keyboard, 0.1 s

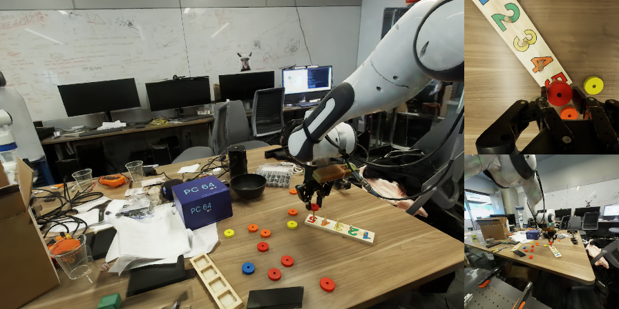R 250 463 702, 0 100 0, -96 0 -29, 36. Camera 538, -3 33 94, 100 9 0

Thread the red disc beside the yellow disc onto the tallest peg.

> x36
